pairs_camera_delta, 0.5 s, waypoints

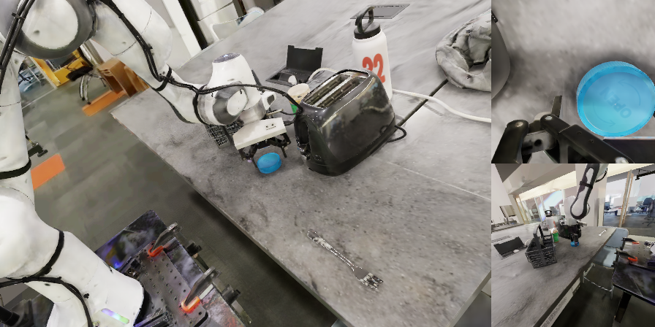R 77 -6 975, 36 72 59, -93 34 16, 88. Camera 610, -36 -72 -59

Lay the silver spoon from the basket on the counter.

position x=-48 y=-66 z=-33 rotation rx=+4.1 ry=-0.7 rz=+0.5
